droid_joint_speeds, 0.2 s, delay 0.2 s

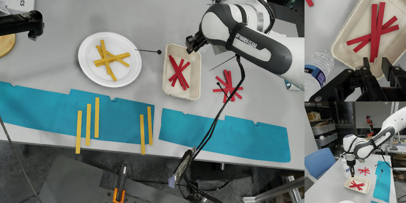R joints -41 61 53 -91 -56 124 -14, 685 18 133, 1 0 -100, -70 71 0, 27. Camera 53 246 865, 45 -17 -88, 27 -91 31

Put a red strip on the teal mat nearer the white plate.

[-0.01, 0.00, -0.01, -0.03, -0.01, 0.03, 0.02, 0.70]
